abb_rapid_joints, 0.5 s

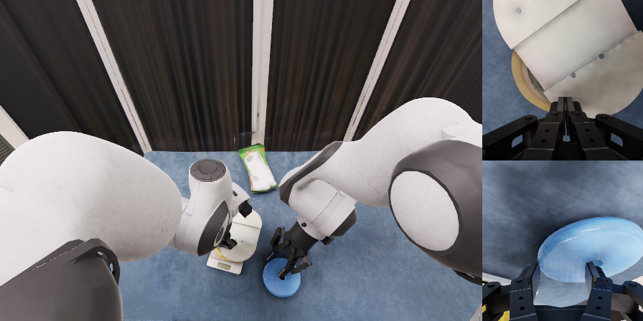R joints 13 18 2 -146 56 134 -20, 321 -59 32, -34 54 -77, -87 -49 4, 44. L joints 32 -2 -55 -158 -4 157 -15, 365 103 99, 1 0 -100, -75 -66 -1, 1. Camera 31 38 828, 66 0 -75, -1 -100 -2
T_ROB_R: MoveAbsJ [13.1,18.1,1.6,-146.2,56.5,133.8,-20.2], vmax, fine, tool0;
T_ROB_R: g_MoveTo 44.3;
T_ROB_L: MoveAbsJ [31.9,-2.4,-54.5,-158.0,-3.7,157.1,-15.4], vmax, fine, tool0;
T_ROB_L: g_MoveTo 1.4;

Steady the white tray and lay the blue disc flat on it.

T_ROB_R: MoveAbsJ [12.5,2.6,-0.1,-143.5,43.6,121.4,-2.9], vmax, fine, tool0;
T_ROB_R: g_MoveTo 3.4;
T_ROB_L: MoveAbsJ [32.3,-0.9,-54.7,-158.6,-2.0,157.9,-17.3], vmax, fine, tool0;
T_ROB_L: g_MoveTo 0.2;
